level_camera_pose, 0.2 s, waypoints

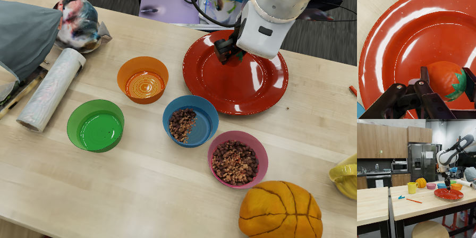R 125 468 401, -14 95 26, 90 1 44, 43. Camera 540, 0 89 45, 100 0 0
R531617350486595526590501544043

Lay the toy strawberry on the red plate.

R533624350488596525590500543003
